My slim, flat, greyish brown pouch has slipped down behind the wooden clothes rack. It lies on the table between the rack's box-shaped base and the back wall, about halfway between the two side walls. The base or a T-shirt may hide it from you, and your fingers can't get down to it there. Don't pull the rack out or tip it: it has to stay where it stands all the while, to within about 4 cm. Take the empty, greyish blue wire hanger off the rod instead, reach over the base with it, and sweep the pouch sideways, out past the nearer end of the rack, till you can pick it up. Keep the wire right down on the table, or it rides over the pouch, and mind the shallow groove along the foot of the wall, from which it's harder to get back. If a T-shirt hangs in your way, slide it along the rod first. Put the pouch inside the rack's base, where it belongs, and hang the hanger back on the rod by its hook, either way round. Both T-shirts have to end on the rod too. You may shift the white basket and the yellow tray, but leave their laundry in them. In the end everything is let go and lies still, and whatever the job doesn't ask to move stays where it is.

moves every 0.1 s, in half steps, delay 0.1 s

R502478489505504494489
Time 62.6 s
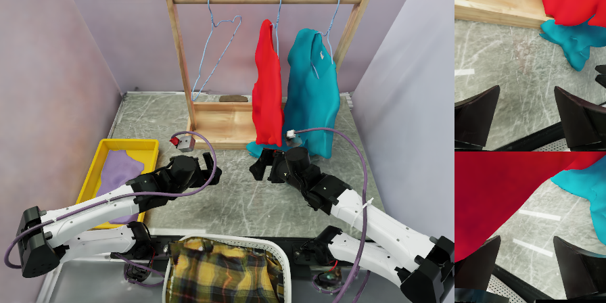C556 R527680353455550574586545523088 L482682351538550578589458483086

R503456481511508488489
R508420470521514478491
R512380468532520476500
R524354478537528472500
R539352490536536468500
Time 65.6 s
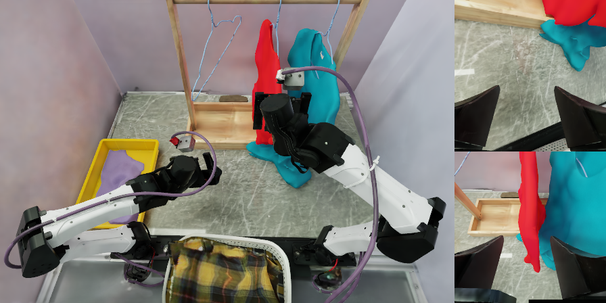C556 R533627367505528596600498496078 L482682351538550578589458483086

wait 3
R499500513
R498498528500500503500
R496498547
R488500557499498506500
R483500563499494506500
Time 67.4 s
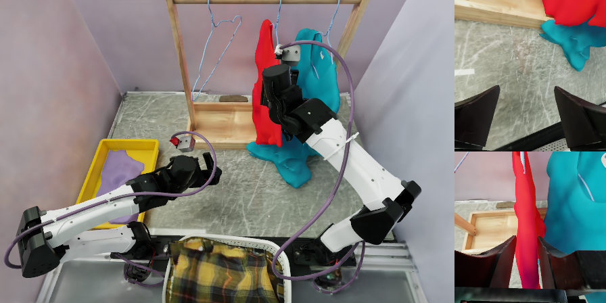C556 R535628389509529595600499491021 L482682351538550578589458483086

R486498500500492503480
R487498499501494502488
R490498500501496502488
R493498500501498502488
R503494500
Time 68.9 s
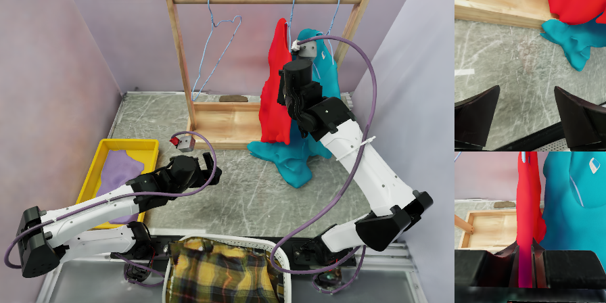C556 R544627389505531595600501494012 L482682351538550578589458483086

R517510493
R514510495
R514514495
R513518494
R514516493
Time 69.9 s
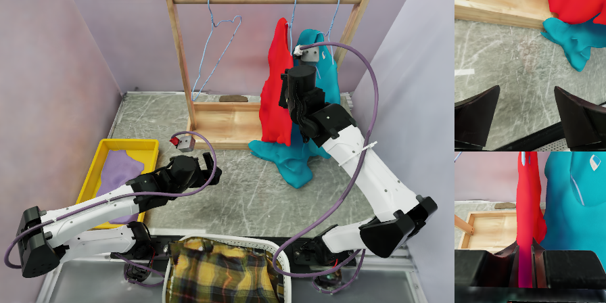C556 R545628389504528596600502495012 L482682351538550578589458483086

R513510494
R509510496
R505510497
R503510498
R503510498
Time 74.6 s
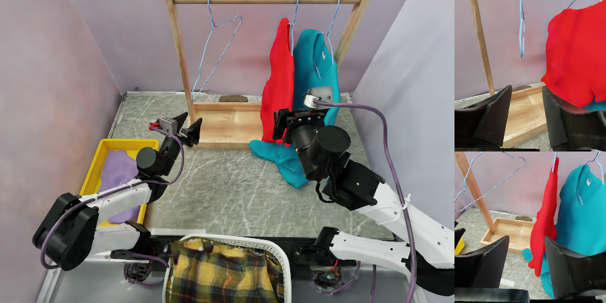C556 R538618359484496599599500516060 L471647382541461583590499456048

R484494494504492499500 L496476498512500499500
R484496494503492498500 L496478498510500500500
R484498494503492498500 L497482500509500499500
R484498494503492498500 L497482500509500499500
R485498496502494499500 L497484500507500500500
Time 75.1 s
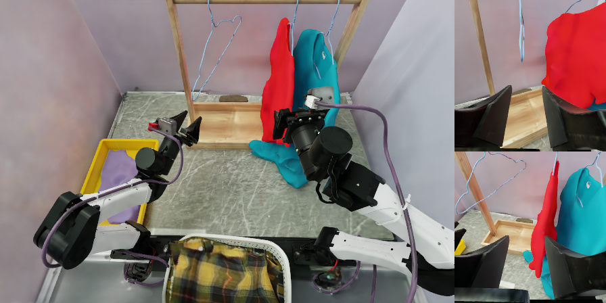C556 R538617358482495598598500518060 L471645382541458581589501455048

R489498495 L497488500
R494498499 L497490500
L500492500
L500494500
L500494500
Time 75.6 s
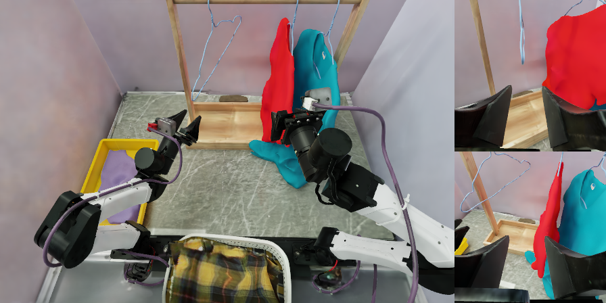C556 R536617358480494598598499520060 L471645382541457580589502455048

L500494500
L500494500
L500494500
L500496500
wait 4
L502494513504500495500
L506488525507500493500
L510478542512498489500
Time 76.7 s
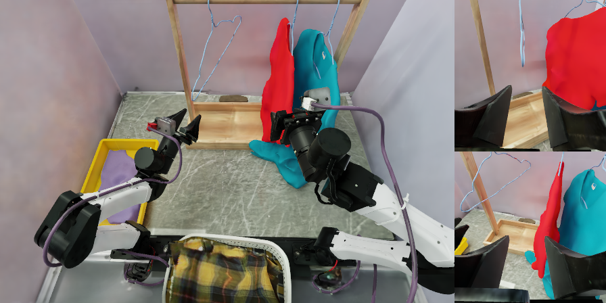C556 R536617358480494598598499520060 L471643383540455580590502456048

L514474551514500488500
L517464549517500486500
L518458546517502486500
L516462537515502487500
L516468533512502489500
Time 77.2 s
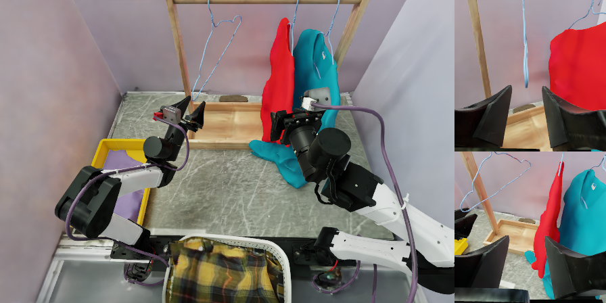C556 R536617358480494598598499520060 L475638394537446576590501457048

L509484520507502493478
L505496511502502496478
L501506504499502498483
L502508503
L502510503
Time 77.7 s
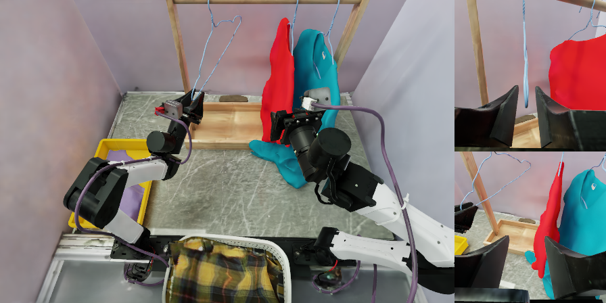C556 R536617358480494598598499520060 L476634396535443574590500457026

L502510503
L502510503
L502510503
L502508503
L501506502
L500504500
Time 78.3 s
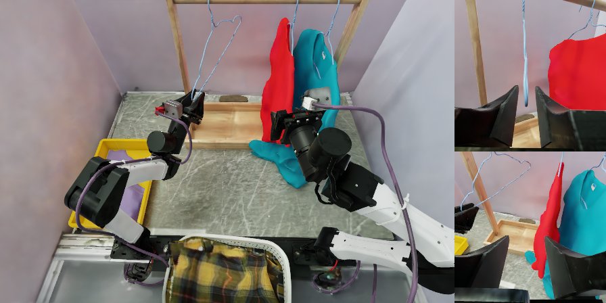C556 R536617358480494598598499520060 L476635396536443574590499456026

L498502501500500500474
L500502500500500500474
L500502500500500500484
hold
hold
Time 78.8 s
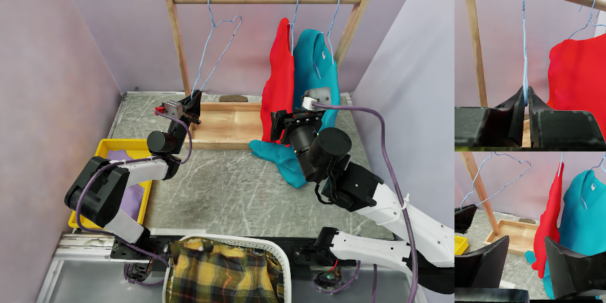C556 R536617358480494598598499520060 L476635396536443574590499456003

hold
L497490495
L495480489
L491464480
L487446470
L484434463
L483432461
L487444468
L490454475
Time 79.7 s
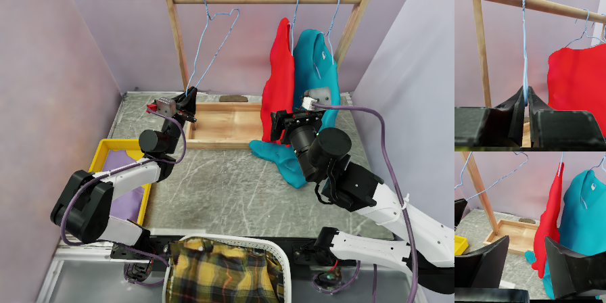C556 R536617358480494598598499520060 L473626390536442573590499456003

L495468486
L500480493
L502486496
L501486494
L500482493
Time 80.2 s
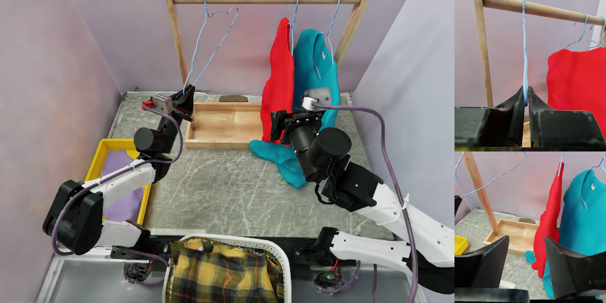C556 R536617358480494598598499520060 L472624389536444575590500456003

L500480493
L499478491
L497480492
L497488495
hold
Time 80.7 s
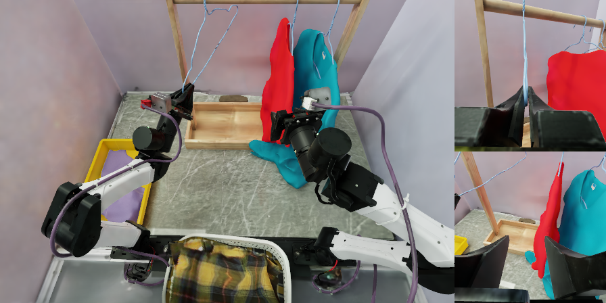C556 R536617358480494598598499520060 L472621389536443574590499456003

L501504502
L501504502
L501504502
L501504502
L501504502
L501504502
L501504502
L503504500
L503504500
L501504502
L501504502
L501504502
L501504502
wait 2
L492500481
L485496461
L473496433
L464498413
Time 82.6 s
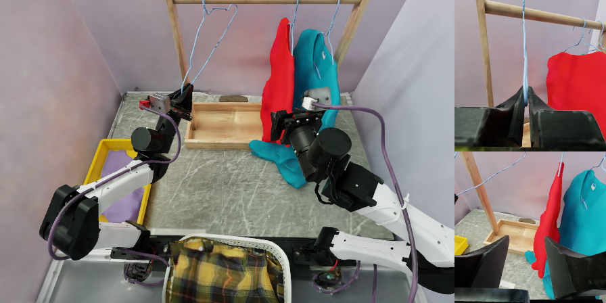C556 R536617358480494598598499520060 L471620385536443574590499456003

L470504428
L473534441493498505497
L478564452486498507497
L484576467482498510497
L487582475482498510497
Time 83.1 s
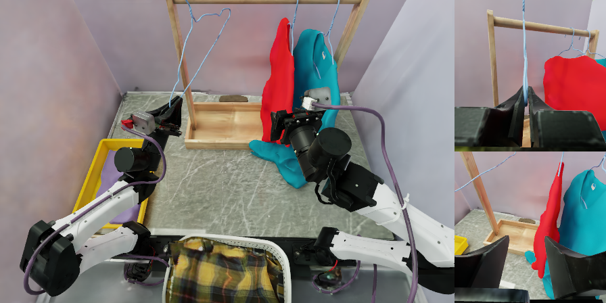C556 R536617358480494598598499520060 L465622370536442573589499455003

L491588487482498510497
L495600493481500511497
L508606504475500510497
L518598512472500509497
L518572512477500506497
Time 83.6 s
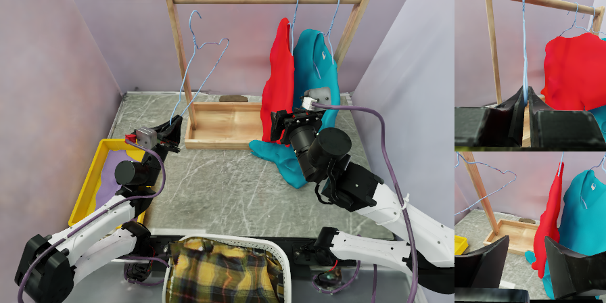C556 R536617358480494598598499520060 L465636369538452579590498456003

L532560529471496503497
L542550544464494501497
L559532557458494500497
L563502563461492496497
L553494558464490494497
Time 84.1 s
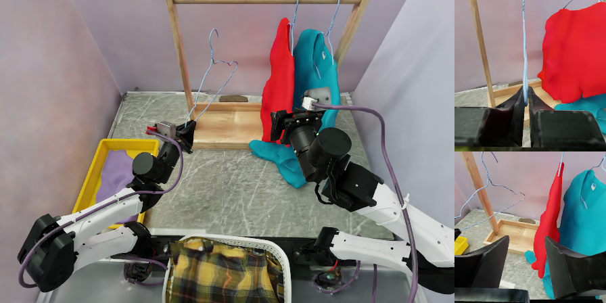C556 R536617358480494598598499520060 L475645377539471587590493458003

L552488554465490492497
L554496557461490493497
L552502554462490495497
L556506556459492494497
L555510554458490495497
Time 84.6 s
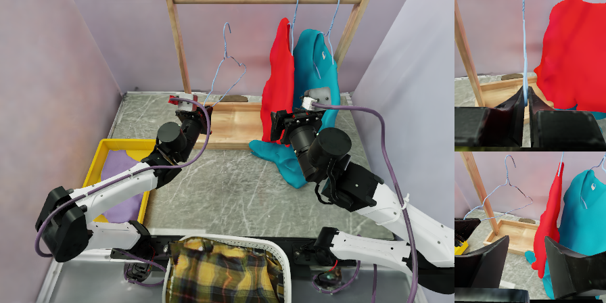C556 R536617358480494598598499520060 L487641387534488593592483464003

L551510552461492496497
L552514554461490496497
L549524556459488497497
L543522551463488496497
L540528555464488498497
